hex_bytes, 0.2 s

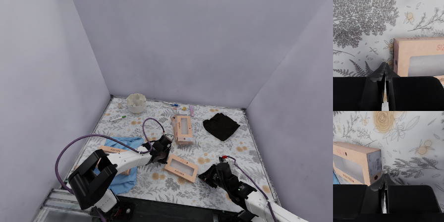R 218 784 216, -34 73 59, 73 60 -33, 0. L 16 780 305, 33 86 38, 90 -16 -41, 0. Camera 805, 2 75 66, 100 -3 0

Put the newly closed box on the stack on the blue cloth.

7F9800801800800800FFF7F07F380F80F7FA7FFFFF
